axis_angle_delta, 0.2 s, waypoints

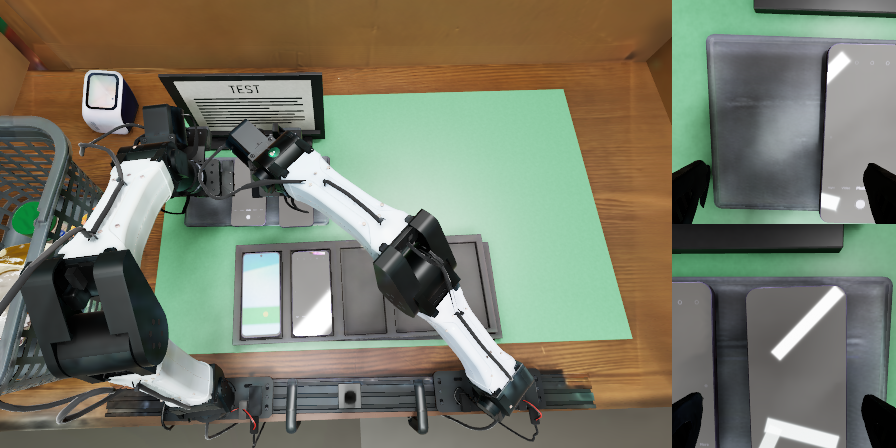R 417 119 63, 36 2 -93, -1 -100 -2, 94. L 408 285 83, 33 0 -94, 0 -100 -1, 94. Camera 66 32 791, 33 -1 -94, -3 -100 0

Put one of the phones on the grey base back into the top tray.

right position: -0.5 -0.5 -2.9; rotation: -0.70 0.71 0.00 2.5; gripper: 9.5
left position: 0.0 0.0 0.0; rotation: 0.24 -0.48 0.84 0.1; gripper: 9.5
